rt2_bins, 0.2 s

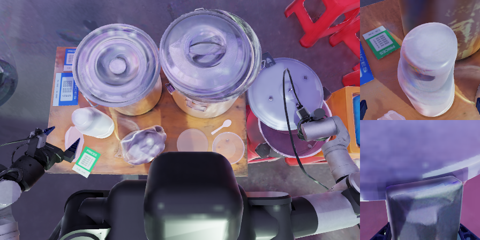R 279 -601 19, 15 -30 -94, 42 -84 33, 58. L 241 410 247, 74 -33 -59, -41 -91 0, 103. Camera 126 -6 1151, 18 0 -98, 0 -100 0

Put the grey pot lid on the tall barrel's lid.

0 124 136 129 129 128 117 213 128 128 128 128 128 128 0
